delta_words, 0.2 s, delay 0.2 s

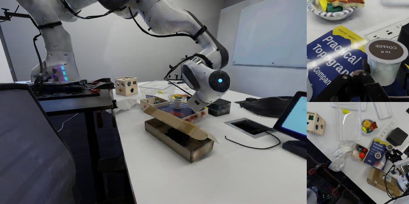R 243 242 725, 11 50 86, 99 1 -13, 39. Camera 315, 0 31 95, 100 0 0

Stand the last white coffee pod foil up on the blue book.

R right 2 down 8 near 1 tipaway 0 close 38
